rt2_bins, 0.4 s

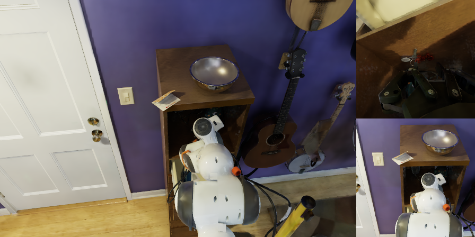R 695 -88 268, 58 -17 -79, 30 95 2, 48. Camera -172 119 1278, 70 -5 -71, -7 -100 0

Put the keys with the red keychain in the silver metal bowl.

0 132 128 128 127 127 127 113
